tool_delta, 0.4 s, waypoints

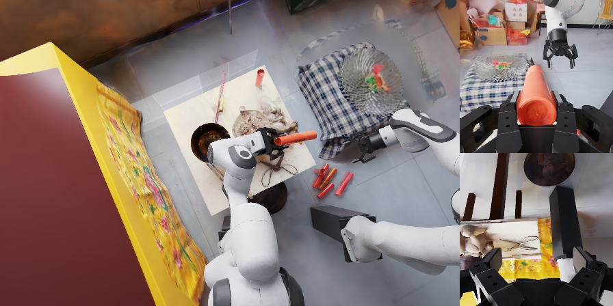R 551 1178 150, -74 59 -32, 39 -1 -92, 85. L 207 992 173, 86 46 22, 28 -6 -96, 36. Camera 1285, -1 99 12, 100 1 0

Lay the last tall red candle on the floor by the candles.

R391460477512491506501 L484566573502503505464
